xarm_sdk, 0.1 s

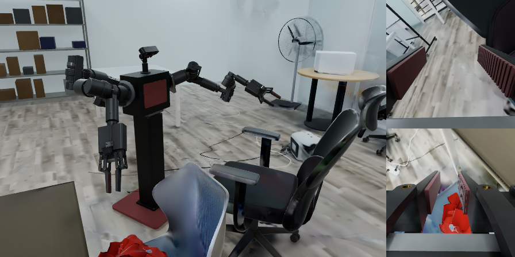R 638 -927 876, 45 -47 -76, -86 -45 -23, 25. L 740 365 907, 91 3 -41, -21 -83 -52, 70. Camera 1330 -1475 1393, -53 78 -34, 83 56 0
right.set_servo_cartesian([637.6, -927.3, 876.5, -163.0, -37.5, -72.8])
right.set_gripper_position(250)
left.set_servo_cartesian([739.8, 365.2, 907.1, -128.2, -48.9, -57.7])
left.set_gripper_position(692)

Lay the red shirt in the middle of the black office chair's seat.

right.set_gripper_position(667)
left.set_servo_cartesian([740.5, 367.1, 908.8, -129.0, -48.7, -57.5])
left.set_gripper_position(698)
